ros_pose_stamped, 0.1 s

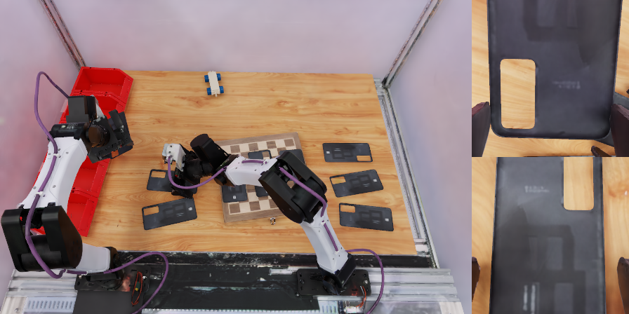R 301 159 24, 6 86 -51, 100 -6 0, 92. L 340 316 152, 54 0 -84, 41 -87 26, 76. Camera -157 -26 992, 49 0 -87, 2 -100 1
right_pose: {position: {x: 0.3008, y: 0.1591, z: 0.0244}, orientation: {x: -0.634, y: -0.595, z: -0.360, w: 0.337}}
right_gripper: {position: 0.0915}
left_pose: {position: {x: 0.3396, y: 0.3162, z: 0.1519}, orientation: {x: 0.928, y: 0.241, z: 0.275, w: 0.069}}
left_gripper: {position: 0.0757}

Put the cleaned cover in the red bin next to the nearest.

right_pose: {position: {x: 0.3008, y: 0.1591, z: 0.0243}, orientation: {x: -0.634, y: -0.595, z: -0.360, w: 0.337}}
right_gripper: {position: 0.0920}
left_pose: {position: {x: 0.3252, y: 0.3473, z: 0.1680}, orientation: {x: 0.882, y: 0.376, z: 0.284, w: 0.021}}
left_gripper: {position: 0.0624}
